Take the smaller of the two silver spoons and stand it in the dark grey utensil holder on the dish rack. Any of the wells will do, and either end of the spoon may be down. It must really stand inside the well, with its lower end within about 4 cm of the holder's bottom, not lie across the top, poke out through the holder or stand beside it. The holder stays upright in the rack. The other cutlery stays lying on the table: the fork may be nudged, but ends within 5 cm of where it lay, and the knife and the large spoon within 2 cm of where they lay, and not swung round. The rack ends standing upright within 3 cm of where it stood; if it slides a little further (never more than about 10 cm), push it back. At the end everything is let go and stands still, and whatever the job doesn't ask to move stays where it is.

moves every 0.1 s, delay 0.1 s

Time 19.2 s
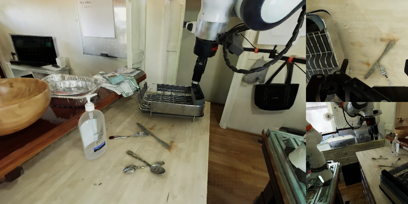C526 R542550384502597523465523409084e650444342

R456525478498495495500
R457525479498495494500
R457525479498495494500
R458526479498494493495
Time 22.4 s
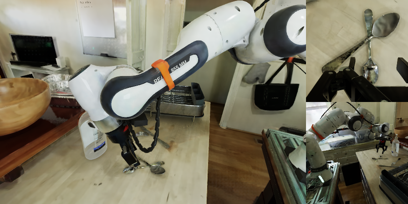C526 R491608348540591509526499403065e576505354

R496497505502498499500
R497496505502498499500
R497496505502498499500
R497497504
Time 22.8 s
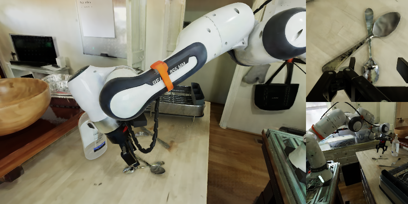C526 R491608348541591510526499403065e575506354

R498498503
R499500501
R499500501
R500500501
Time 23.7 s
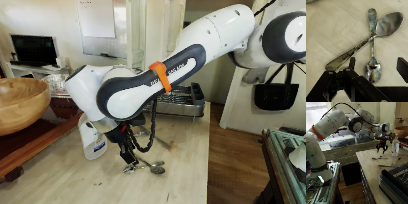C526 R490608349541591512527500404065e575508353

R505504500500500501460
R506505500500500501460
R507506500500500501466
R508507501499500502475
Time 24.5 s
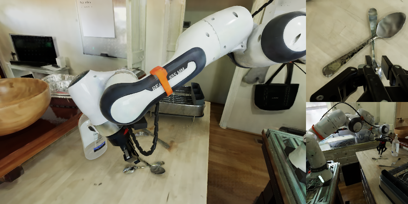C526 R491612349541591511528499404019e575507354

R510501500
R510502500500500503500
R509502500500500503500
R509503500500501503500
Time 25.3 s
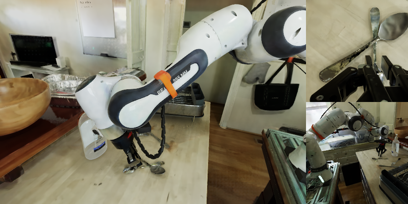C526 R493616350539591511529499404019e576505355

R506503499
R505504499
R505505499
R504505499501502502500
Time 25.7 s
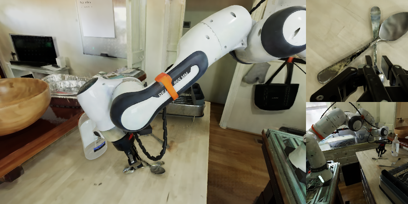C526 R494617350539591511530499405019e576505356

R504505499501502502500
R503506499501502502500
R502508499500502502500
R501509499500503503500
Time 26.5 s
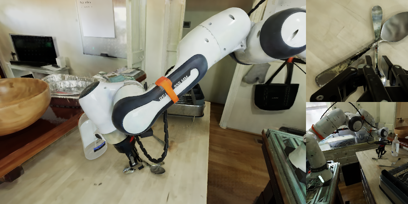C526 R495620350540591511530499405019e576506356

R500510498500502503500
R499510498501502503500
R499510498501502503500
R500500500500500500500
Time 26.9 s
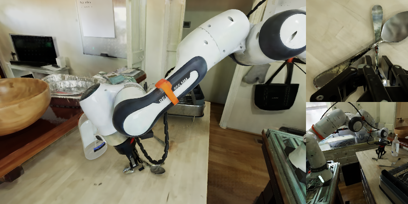C526 R495621350540591511530499405019e576506356

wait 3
R500500500500500500482
R500500500500500500482
R500500500500500500484
R500500500500500500493
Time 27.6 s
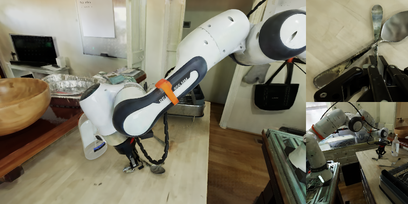C526 R495621350540591512530499405005e576506356

hold
hold
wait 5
R499500500500497500496
R497500500500495500496
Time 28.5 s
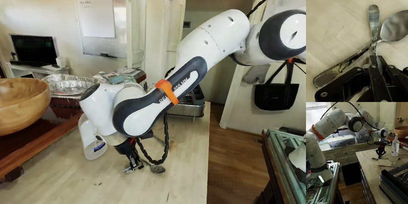C526 R495621350540591512531499405005e576506356

R495500499500492500496
R493500498500490500496
R493500498500489500496
R493500498500489500496
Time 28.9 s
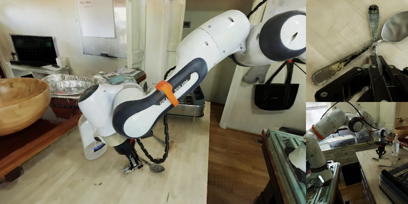C526 R494621351538591515539499408005e575507355

R495500498500493500496
R497500499499496500496
hold
hold
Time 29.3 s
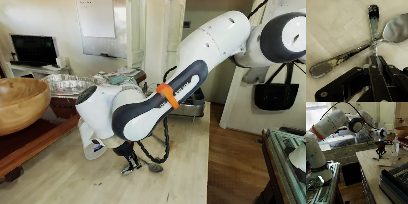C526 R493621351537591517544499410005e575508354

hold
hold
hold
hold
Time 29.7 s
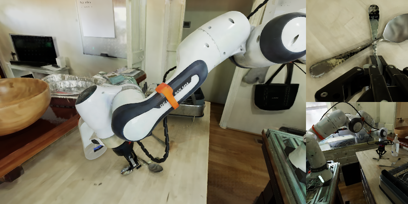C526 R492621351537591517545499411005e575508354

R501501498500497501496
R501502498500495502496
R502502496500488502496
R503502494500482502496
R504502492500478502496
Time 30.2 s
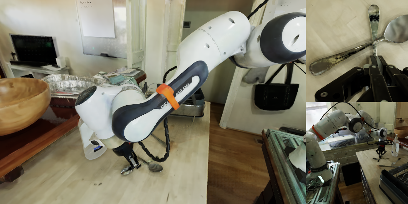C526 R492621351536591521552499415005e575507353

R506502490499476502496
R507502488499476502496
R508502487498477502496
R508502487498481502496
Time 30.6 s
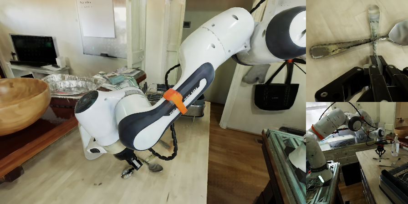C526 R491621349530591529570499429005e576505352

R508502487498485502496
R507502488498491502496
R506502489498494502496
R506502491499497501496
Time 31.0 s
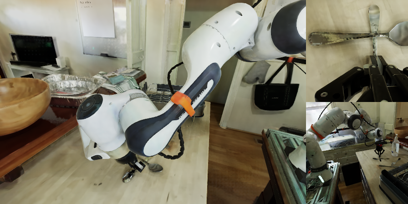C526 R491621347526591531578499437005e576502351

R506502492
R506502493
R506502494
R506502495
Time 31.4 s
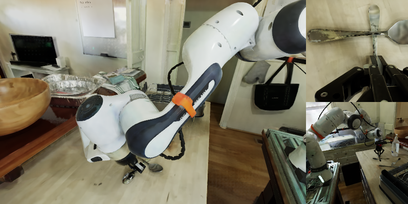C526 R491621347526591532578499438005e576502351

R506502496
R505502496
R505502498
R504502499
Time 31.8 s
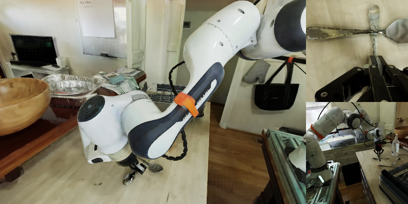C526 R492621345525592532579499439005e577501351

R503502500
R503502501
R502502501
R502502501
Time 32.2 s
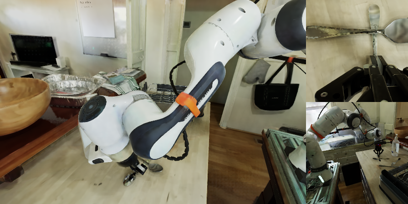C526 R492621345525592532580499440005e577500351

R502502501
R502502501
R502502501
R501502501
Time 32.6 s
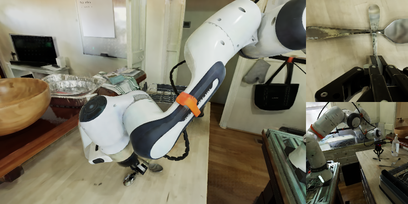C526 R492621345524592531579500439005e577500351

R501502501
R501502501
R498502498
R496502496
R493502493
R490502490
R489502489
R487501487
R486501486
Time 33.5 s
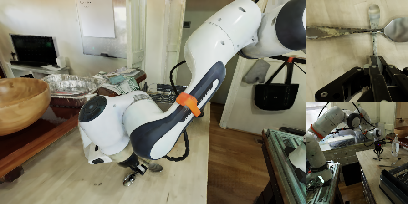C526 R492621344524592531579500439005e577500351

R486501487
R486501488
R487501489
R489501492
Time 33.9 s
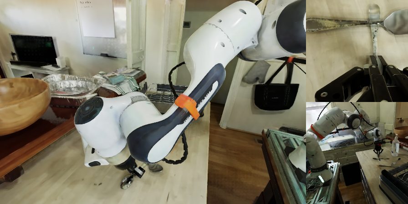C526 R490621342523592531579500439005e576502349

R491501494
R492501495
R493501496
R493501496
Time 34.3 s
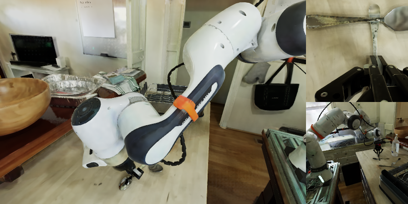C526 R489621341524592531579500439005e576503349

R493501496
R493501496
R493501496
R493501496
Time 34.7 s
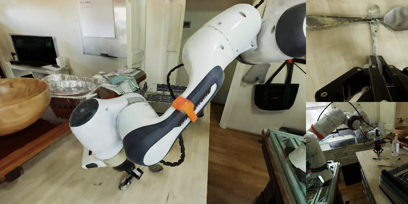C526 R489621341525592532579500439005e576504348

R490501493
R487501490
R483501485
R479500482
R477500480
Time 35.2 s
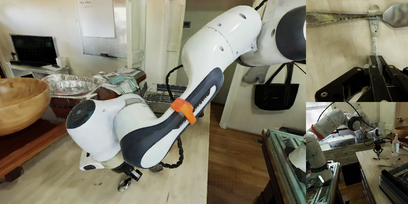C526 R488621339525591532579500438005e575506346

R476500480
R476500482
R500500500500500500496
R500500500
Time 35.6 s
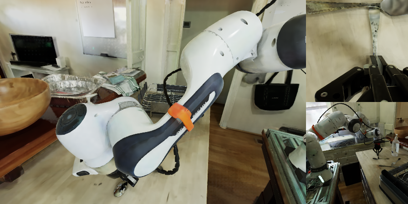C526 R486621335525591532579500438005e574509344

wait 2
R500499500499500501496
R499497499498500501496
R497496497497500502496
R496495494496500503496
R493494491496500503496
R491493488495500503496
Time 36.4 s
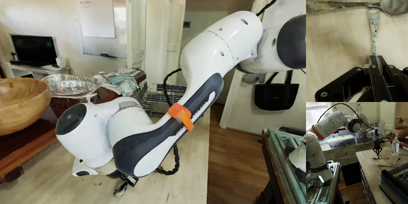C526 R486621335525592532579500438005e574509344

R490489487495500503496
R490484488495500503496
R490476491496500503496
R491469495497500503496
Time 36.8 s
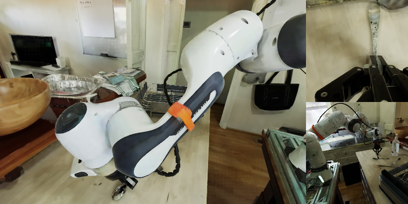C526 R485621332524593529578499438005e575508344

R492461499498500502496
R495456501
R498462502
R501470503
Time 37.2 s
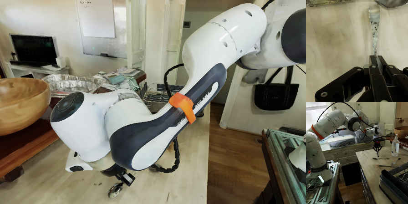C526 R483614331522594528578500437005e575506344

R502478503
R502483502
R502485502
R501484502
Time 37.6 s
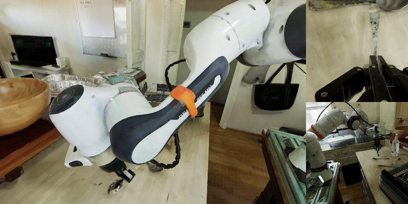C526 R484613332522594528578500437005e576503344

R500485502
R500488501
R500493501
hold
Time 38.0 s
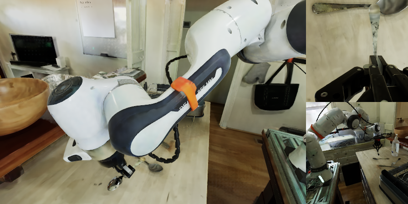C526 R483608332522594527578500438002e576502345

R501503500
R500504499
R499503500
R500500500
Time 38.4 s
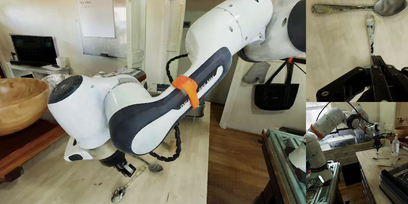C526 R484608332523593527579499438001e576501345

hold
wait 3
R500508499502499499524
R501516498504497498524
R501524498506496497521
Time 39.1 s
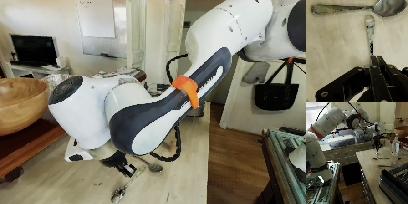C526 R485609332523593528579499438012e576502345

R500531499507496497513
R496529501507496498500
R492525503506497499500
R490519505505498500500
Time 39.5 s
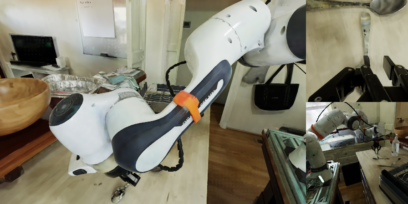C526 R488616330526592531581497441025e575505343

R489515506504499501500
R489512506504499501500
R489511505504499501500
R489511504504499501500
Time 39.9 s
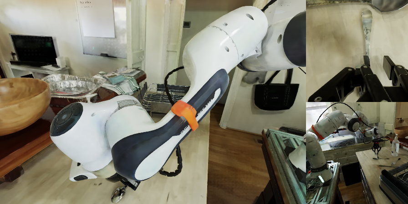C526 R487619331526591531580497441025e575508342

R490511504504499501500
R490510504504498501500
R490509504504498501500
R490507504504498501476
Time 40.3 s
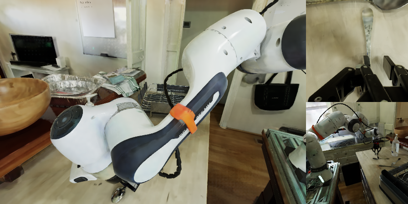C526 R487620331526591531580497441025e574509342

R490506504503499501476
R490506504503499501478
R491506504503499501487
R491505503503499501500
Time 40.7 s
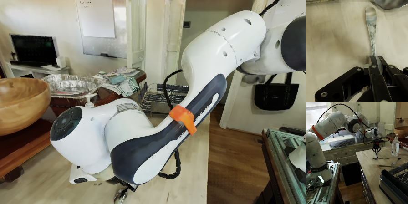C526 R487620331526591532581497441005e574510341

R491505503503499502500
R492505503
R494505503
R495505502
